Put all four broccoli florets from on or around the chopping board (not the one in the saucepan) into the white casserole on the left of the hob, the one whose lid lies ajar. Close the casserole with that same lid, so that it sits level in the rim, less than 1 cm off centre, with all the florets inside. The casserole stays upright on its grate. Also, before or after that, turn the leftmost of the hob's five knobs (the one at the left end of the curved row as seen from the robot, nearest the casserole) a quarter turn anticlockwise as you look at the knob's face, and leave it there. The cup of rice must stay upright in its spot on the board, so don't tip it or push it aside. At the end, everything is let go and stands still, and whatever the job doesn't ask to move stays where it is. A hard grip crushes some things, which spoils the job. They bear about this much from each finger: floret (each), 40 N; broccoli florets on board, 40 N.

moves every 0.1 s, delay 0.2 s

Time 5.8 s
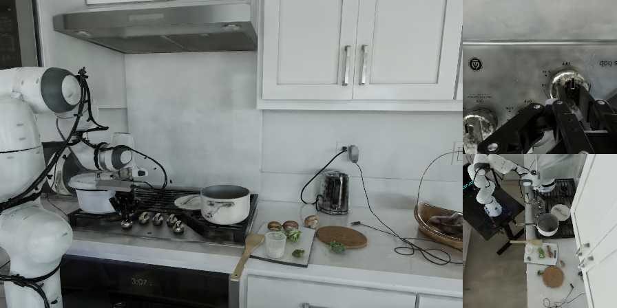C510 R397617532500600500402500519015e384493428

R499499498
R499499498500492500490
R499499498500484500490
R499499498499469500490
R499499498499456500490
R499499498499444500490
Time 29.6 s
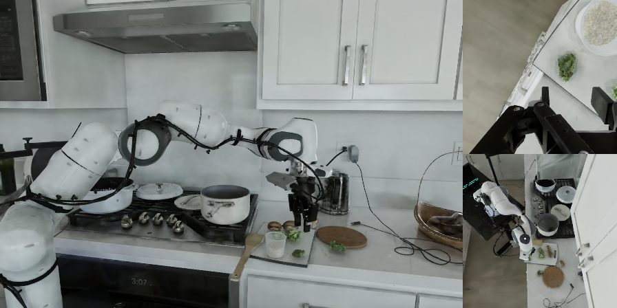C510 R559600476502600497468503595048e444526439

hold
hold
hold
hold
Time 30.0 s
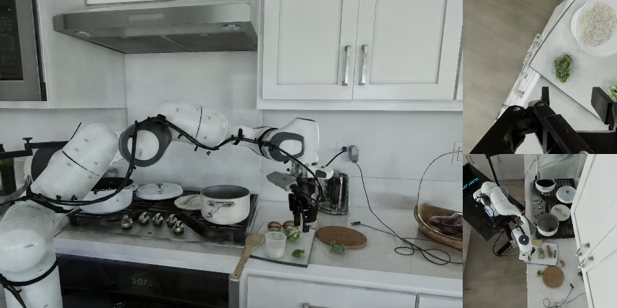C510 R559601476500600500469500595048e445526438

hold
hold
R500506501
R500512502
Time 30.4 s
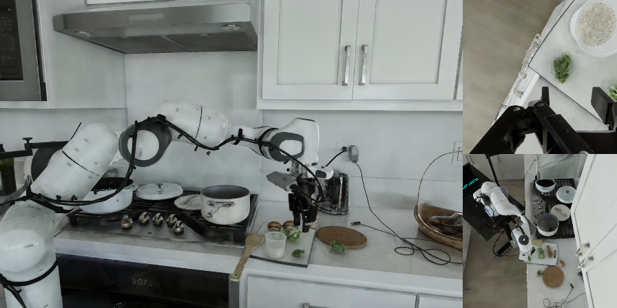C510 R559601476500600500468500595048e445526438

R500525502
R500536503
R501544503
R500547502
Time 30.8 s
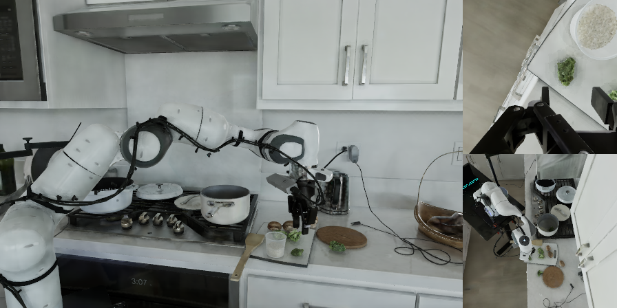C510 R558605477498600499468500595048e445528439

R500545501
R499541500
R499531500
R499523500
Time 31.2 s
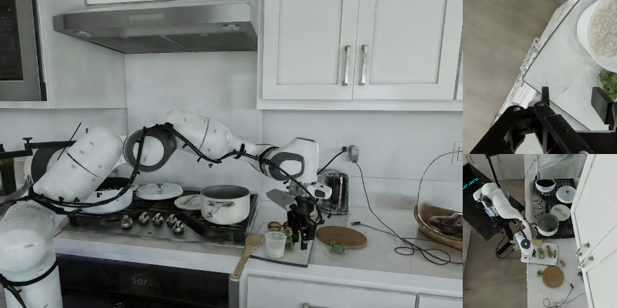C510 R558617477498600499468500595048e447530440

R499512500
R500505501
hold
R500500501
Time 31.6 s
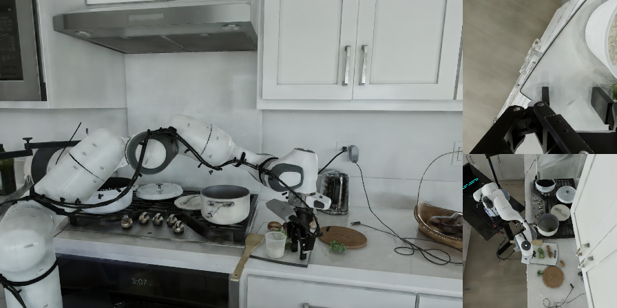C510 R558625477498600499468500595048e448532440

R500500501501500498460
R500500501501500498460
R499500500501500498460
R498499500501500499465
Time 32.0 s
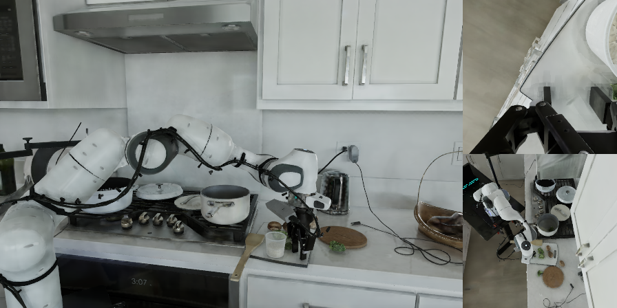C510 R558625477499600499468500595040e447531440

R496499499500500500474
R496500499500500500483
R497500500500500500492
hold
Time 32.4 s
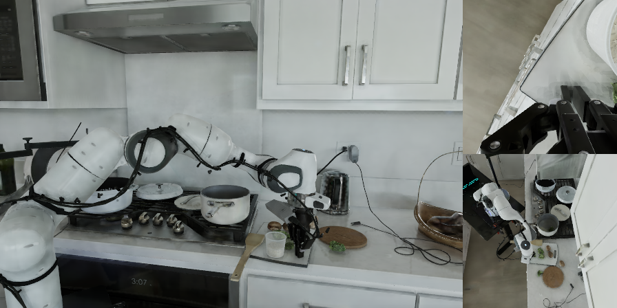C510 R558625477500600500468500595000e447530440

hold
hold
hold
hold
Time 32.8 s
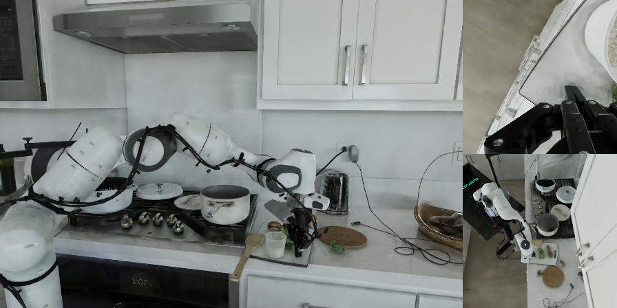C510 R558625477500600500468500595000e446530440

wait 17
R502494500500499500514
R502488501
R502474503500497500513
R500462505499495501500
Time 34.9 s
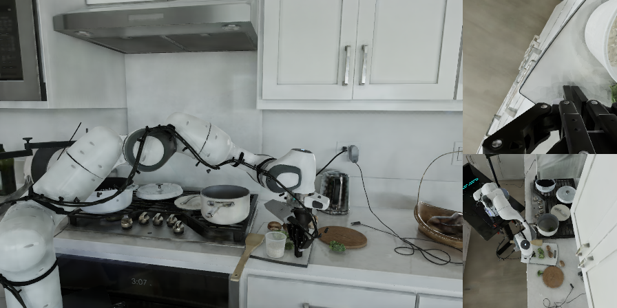C510 R558624477500600500468500595008e446529440

R495455512499493502515
R490454519499492502513
R486464526499492501519
R483474529498493501511
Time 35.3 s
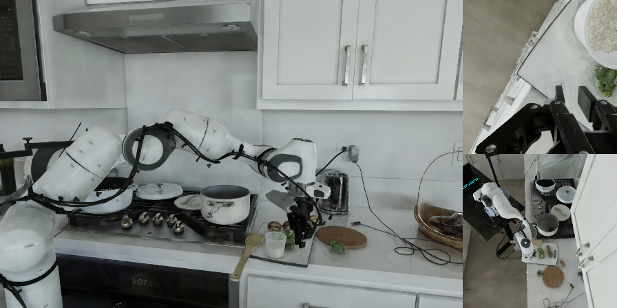C510 R559615480501600501464499593024e446529440

R484486524498494502512
R487493517498496502505
R492497508498498502500
R495498501
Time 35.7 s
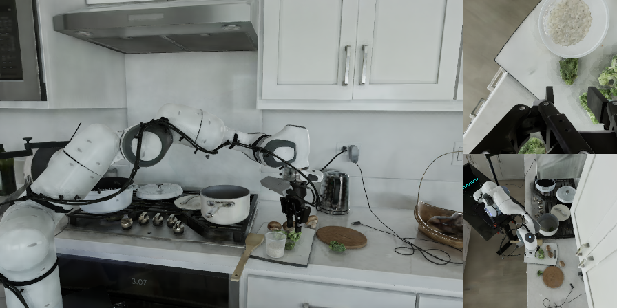C510 R555606490501600501457499591042e443527442

R497499498
R497499497
R497499497
R497499497
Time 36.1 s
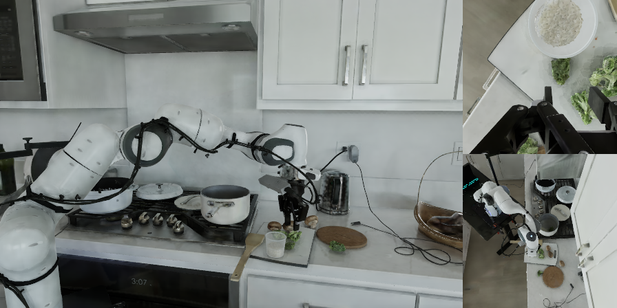C510 R554606491501600501457500590042e443527443

R498499499
hold
hold
hold
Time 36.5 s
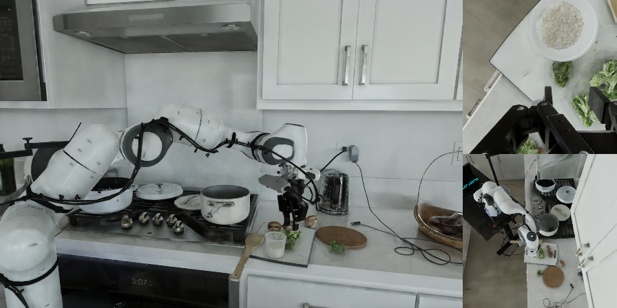C510 R554606490500600500456500590042e443527443

hold
R501502500
R501502501
hold
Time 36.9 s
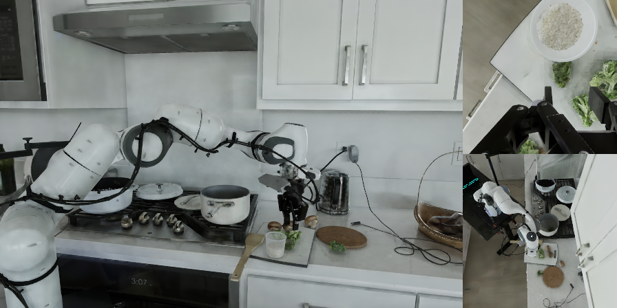C510 R553605490500600500457500590042e443527442

hold
hold
hold
hold
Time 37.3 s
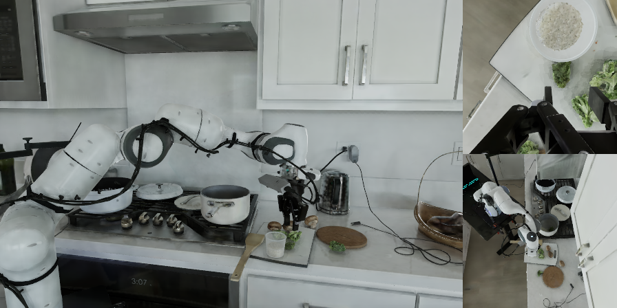C510 R554606490499600500457500590042e444528442

hold
R500506500500497500500
R501513501500494500500
R500526501500494500500
R501537501501494499500
R501544500501495499500
R500547498501496499500
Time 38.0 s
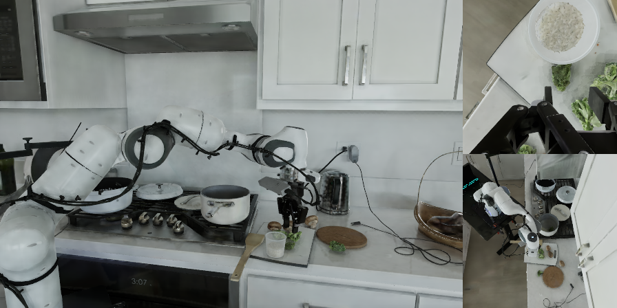C510 R554611491499600499455500589042e445529443

R499538498501497499500
R499528498501497499500
R499514498502497498500
R499505499502497498500
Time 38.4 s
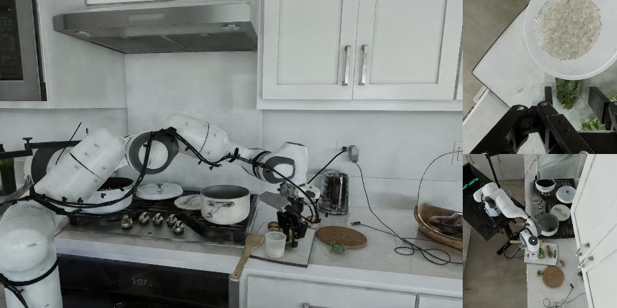C510 R554622491498600498455501589042e446532444

R498500498502497498500
R498498498502497499500
R497498498502497499460
R497498498501497499460
